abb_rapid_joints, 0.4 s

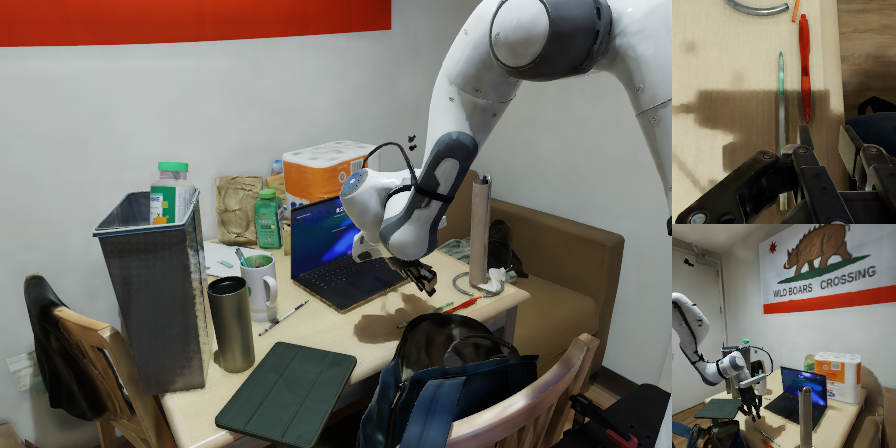R joints 4 30 -5 -117 -48 135 -53, 575 -106 102, -1 -55 -83, -100 1 1, 26. Camera -93 531 621, 80 -48 -36, -53 -85 -4
MoveAbsJ [4.0,30.2,-4.8,-116.5,-48.2,135.2,-53.1], vmax, fine, tool0;
g_MoveTo 26.4;

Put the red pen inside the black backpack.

MoveAbsJ [4.4,31.6,-5.2,-115.2,-50.0,134.3,-51.6], vmax, fine, tool0;
g_MoveTo 26.2;
